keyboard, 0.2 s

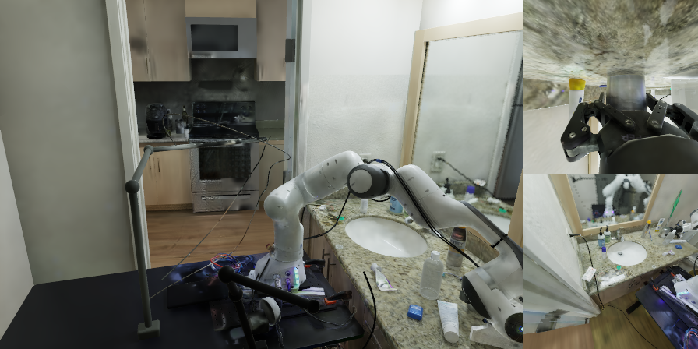R 705 701 935, 34 40 85, -93 -2 38, 89. Camera 744, 0 30 95, 100 0 0

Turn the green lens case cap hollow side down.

> a7 r10 s19
